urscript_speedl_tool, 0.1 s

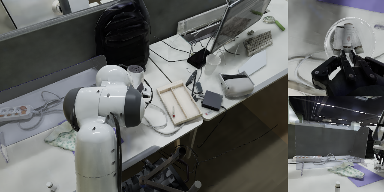R -64 1029 654, -8 100 -5, -68 -2 73, 20. Camera 1078, 0 80 60, 100 0 0

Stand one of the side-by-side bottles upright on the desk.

speedl(in_tool([0.002, -0.008, -0.105, 0.00, 0.00, 0.00]), a=5)
rq_move(254)
